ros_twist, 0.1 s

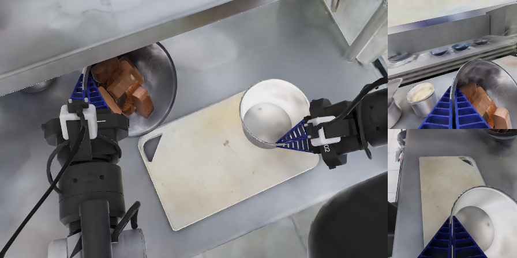R 283 -131 102, 24 73 -64, 97 -16 18, 4. L 470 162 247, 97 -23 -2, -23 -96 -16, 7. Camera 149 104 777, 31 -13 -94, -38 -93 0

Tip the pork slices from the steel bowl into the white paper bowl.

right_twist: {linear: {x: 0.001, y: 0.059, z: 0.004}, angular: {x: 0.04, y: 0.01, z: 0.17}}
right_gripper: {position: 0.002}
left_twist: {linear: {x: 0.002, y: -0.003, z: -0.002}, angular: {x: 0.00, y: 0.00, z: 0.00}}
left_gripper: {position: 0.000}
